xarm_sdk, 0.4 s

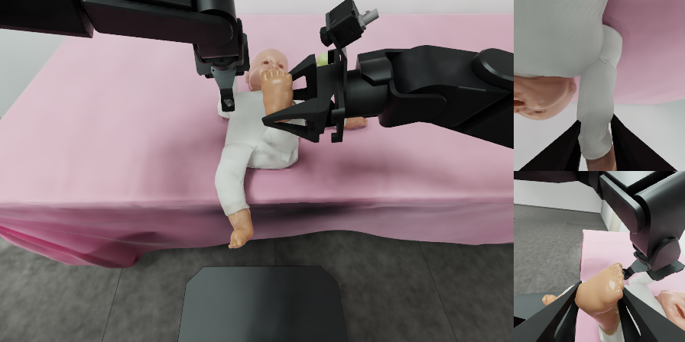R 442 2 215, 13 95 -30, 99 -10 11, 48. L 664 96 127, 66 8 -74, -13 99 -1, 34. Base. Camera 216 26 423, 50 -1 -87, 0 -100 0
right.set_servo_cartesian([441.7, 1.7, 215.1, 159.0, -71.3, 104.4])
right.set_gripper_position(408)
left.set_servo_cartesian([663.7, 96.4, 126.7, -179.4, 41.9, -172.2])
left.set_gripper_position(292)
base.move(0.0, 0.0, 0.0)

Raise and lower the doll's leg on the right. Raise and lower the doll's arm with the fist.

right.set_servo_cartesian([464.0, 0.5, 217.1, 174.2, -71.9, 89.5])
right.set_gripper_position(309)
left.set_servo_cartesian([650.6, 91.3, 133.0, -178.9, 46.7, -174.2])
left.set_gripper_position(201)
